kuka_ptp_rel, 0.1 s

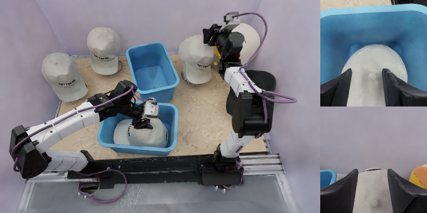R joints -2 95 72 32 -14 10, 537 -275 357, 97 21 15, 22 -97 -13, 46. L joints -48 73 59 -34 37 39, 154 3 198, -10 -80 -60, -98 17 -6, 46. Camera -171 -28 893, 50 -1 -87, -4 -100 -1

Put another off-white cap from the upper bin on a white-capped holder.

L: PTP_REL {A1 -0.13, A2 0.27, A3 -0.42, A4 0.74, A5 -0.09, A6 -0.19}
L: GRIP(46.1)
